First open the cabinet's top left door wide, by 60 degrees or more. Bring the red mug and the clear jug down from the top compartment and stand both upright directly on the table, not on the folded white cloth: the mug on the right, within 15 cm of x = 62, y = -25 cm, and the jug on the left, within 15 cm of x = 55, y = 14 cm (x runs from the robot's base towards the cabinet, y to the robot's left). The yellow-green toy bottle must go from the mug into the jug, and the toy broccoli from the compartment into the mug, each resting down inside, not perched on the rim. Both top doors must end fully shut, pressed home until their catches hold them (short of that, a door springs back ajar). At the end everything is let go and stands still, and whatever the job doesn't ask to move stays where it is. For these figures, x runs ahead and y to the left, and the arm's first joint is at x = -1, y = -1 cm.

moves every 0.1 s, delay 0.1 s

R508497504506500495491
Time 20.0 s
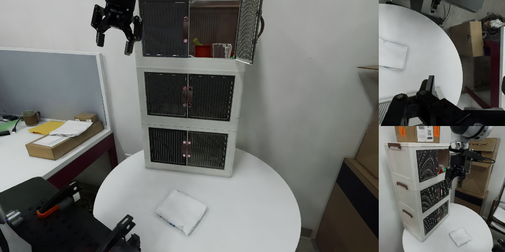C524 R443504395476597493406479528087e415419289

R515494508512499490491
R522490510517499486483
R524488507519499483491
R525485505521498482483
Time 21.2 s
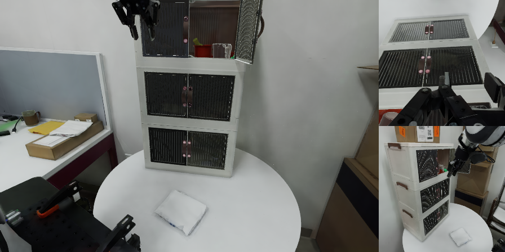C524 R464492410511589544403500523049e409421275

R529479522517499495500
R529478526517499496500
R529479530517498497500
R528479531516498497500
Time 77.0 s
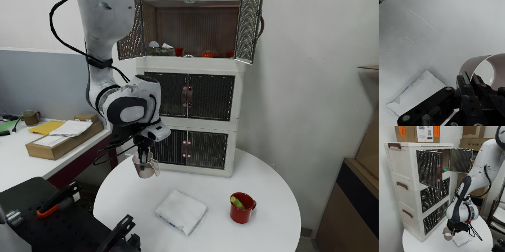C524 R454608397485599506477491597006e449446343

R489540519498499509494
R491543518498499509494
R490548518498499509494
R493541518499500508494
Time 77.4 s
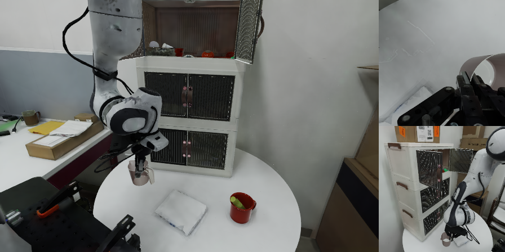C524 R450617398479598503475492596006e453453348

R497540517499501506494
R502537516500501504494
R504534516500502503494
R506532515
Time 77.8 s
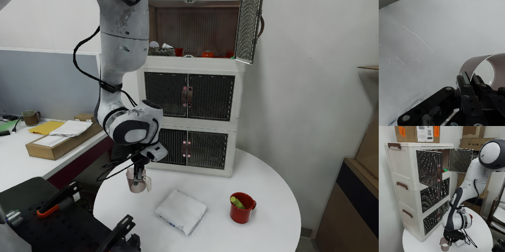C524 R447626398475597501474493596006e456462352

R508529514
R509524513
R510521513
R511520512
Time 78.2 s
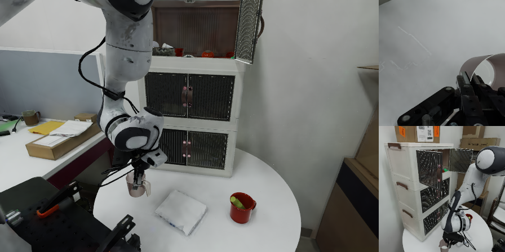C524 R445633399473596500475493596006e458468354

R511519512
R511520511
R511520511
R511518511
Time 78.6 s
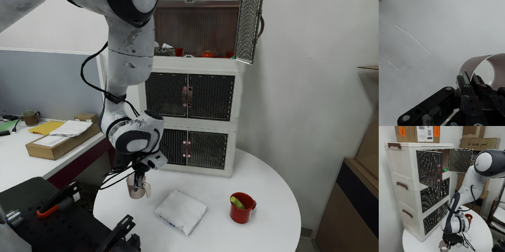C524 R445635399473596500475493596006e458470355

R511515511
R511512510
R512510510
R512509510
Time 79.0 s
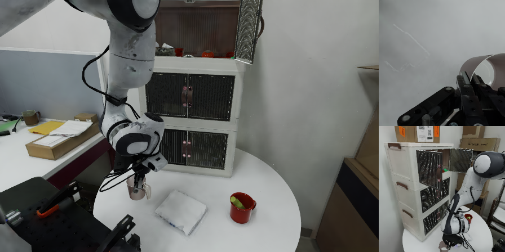C524 R446637400473596501475492597006e459472356

R510508508
R505507506
R501504503
R499502501
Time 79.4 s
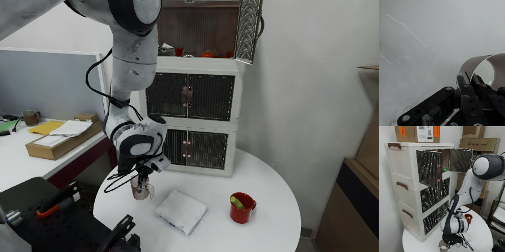C524 R449639402474597502476492597006e459474356

hold
hold
hold
R498500500500500500520
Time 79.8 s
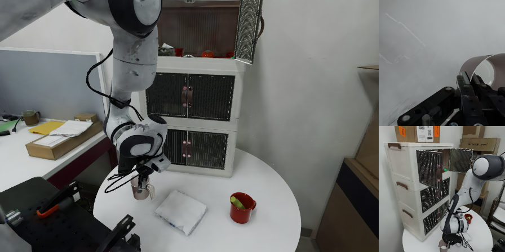C524 R449639402474596502476492597006e459475357

R498500499500499500520
R499500499500499500520
R500499500500500500511
R501498500
